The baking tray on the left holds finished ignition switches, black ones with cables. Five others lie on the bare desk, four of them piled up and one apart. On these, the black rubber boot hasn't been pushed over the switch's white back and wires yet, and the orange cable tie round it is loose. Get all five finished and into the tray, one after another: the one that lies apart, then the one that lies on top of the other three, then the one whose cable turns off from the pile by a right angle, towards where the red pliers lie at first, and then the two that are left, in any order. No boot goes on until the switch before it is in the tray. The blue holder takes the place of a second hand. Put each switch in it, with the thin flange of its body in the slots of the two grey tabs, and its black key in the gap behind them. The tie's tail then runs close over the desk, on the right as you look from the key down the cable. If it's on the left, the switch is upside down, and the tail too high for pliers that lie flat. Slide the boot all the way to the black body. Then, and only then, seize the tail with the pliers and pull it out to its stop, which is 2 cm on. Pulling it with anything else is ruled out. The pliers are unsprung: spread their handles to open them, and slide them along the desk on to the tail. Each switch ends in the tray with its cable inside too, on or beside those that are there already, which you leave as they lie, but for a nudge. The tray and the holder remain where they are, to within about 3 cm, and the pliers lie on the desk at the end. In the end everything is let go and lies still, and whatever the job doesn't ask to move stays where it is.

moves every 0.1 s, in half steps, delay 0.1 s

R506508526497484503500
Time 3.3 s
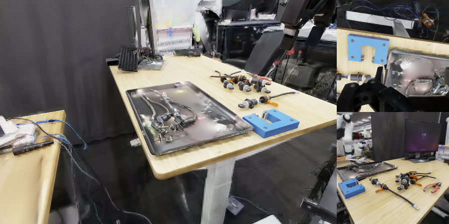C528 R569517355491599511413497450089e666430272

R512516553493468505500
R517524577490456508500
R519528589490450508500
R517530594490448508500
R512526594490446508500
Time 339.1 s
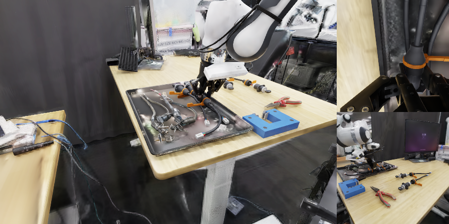C528 R537576423495598521405501470029e610439354

hold
hold
R499502498498500501514
R499502498498500501511
R499502498498500501511
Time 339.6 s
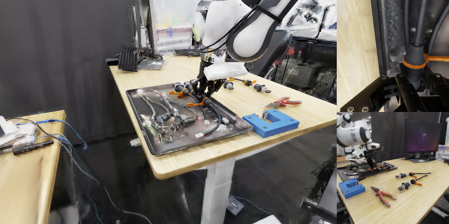C528 R537576423494598521405501470032e610439354

R500498500500500500505
R499492503
R500490504
R501490504
R503492501
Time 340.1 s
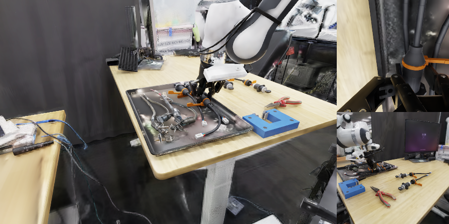C528 R536577423494598520405500470040e610440354

R502494499
R504494499
R504494499
R505472492
R506450487
R510424481
R516406475
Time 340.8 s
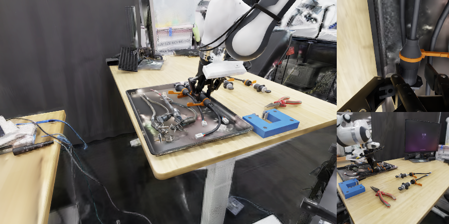C528 R535574423493597522405500470040e611438353

R543398490494498496500
R569396506492496495500
R590430523490494495500
R601464530490494495500
R601496530490494495500
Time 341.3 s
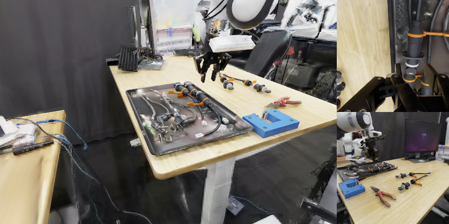C528 R541556427494598520404500470040e618431346

R575510516490494495500
R568512517490494497500
R568510521489494498500
R575510529489494498500
R562508523489494498500
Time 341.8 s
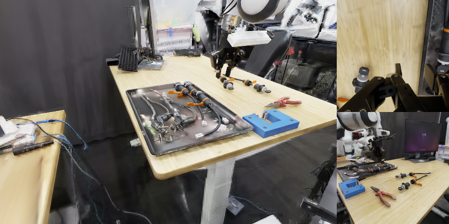C528 R557556434496599516405501469040e623429346

R562508528489494500500
R562508532489494500500
R567508541489494500500
R554508535489494500500
R556510539489494500500
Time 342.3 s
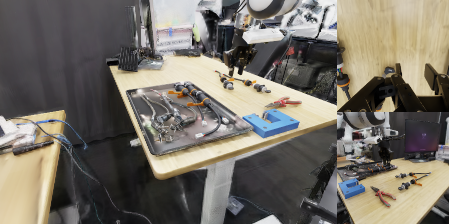C528 R571556441497599513406502467040e628430348

R557512542489494500500
R565514548489494500500
R554514539490494502500
R557516542490494502500
R560516544487494501500e510524532
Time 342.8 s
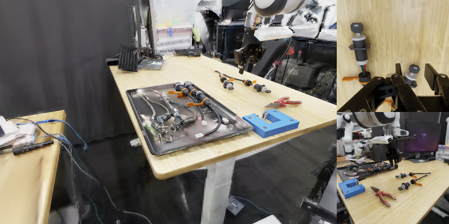C528 R584557448499600510406502465040e631431351

R568514549487494501500e512526536
R552512542490496502500
R551518543490494502500
R549522539490494502500
R550524541490494502500
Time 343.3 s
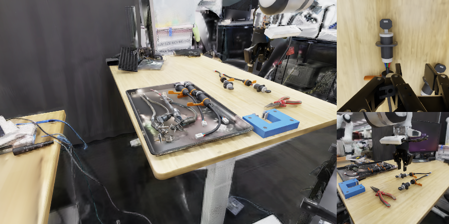C528 R596557456500600506407502464040e634434355

R547524538490496502500
R532520528490496502500
R515528518493496503500
R504534511493496503500
R500538506494496502500
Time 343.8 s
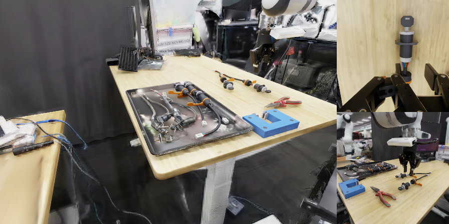C528 R604560461500600503407502463040e636437359

R500536506494496502500
R500534506496496501500
R501532508
R502530510498496501500
R502530512
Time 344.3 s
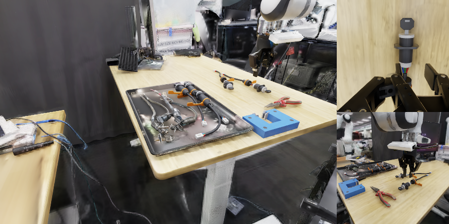C528 R604564460500600501407500463040e636439361

R502526512
R501520513
R501516513
R501514513
R501512513
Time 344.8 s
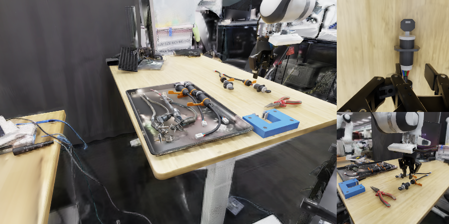C528 R604566460500600500407500463040e637441362

R501514513
R500512511
R499510509
R498506505
hold
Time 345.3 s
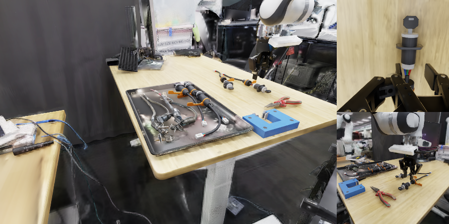C528 R604568462500600500408500461040e637442364

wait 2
R502496499
R503498497
R503498497
R501498497
R501498497
R501498497
R501498497
R501498497
R501498497
R501498497
R501498497
R501498497
R501498497
R502504495
R502510493505502502500
R502510493
R503516490508502503500
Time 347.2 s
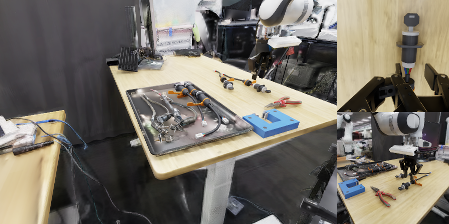C528 R604569462499600501408500461040e636442364

R505516490508504503500
R505514490508504503500
R505514490505504502500
R505514490
R503514492
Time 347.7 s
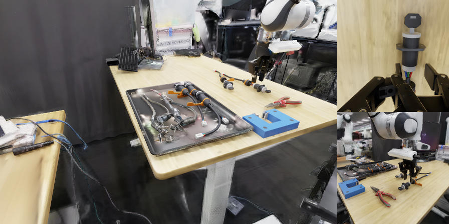C528 R604572462498600505408500461040e637442364

R502518495
R503520497
R501524497
R500528500504504500500
R498530501
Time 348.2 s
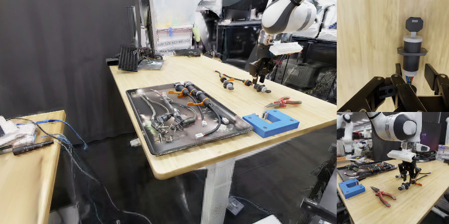C528 R605573461498600505408500461040e637442364

R496532501
R494532500
R494530502503506501500
R494524502503506501500
R494518502
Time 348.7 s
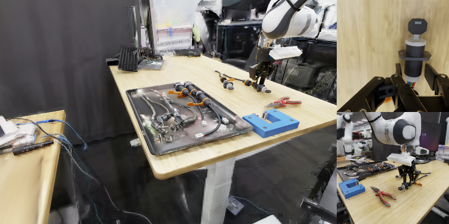C528 R605577461498600506408500461040e637444365

R494514502
R494512502
R494512502
R496510500
R497508499
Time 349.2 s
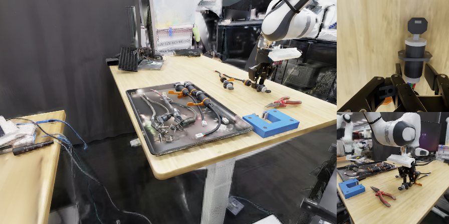C528 R605578461497600507408500462040e637444366

hold
hold
hold
hold
R500498500500498500460
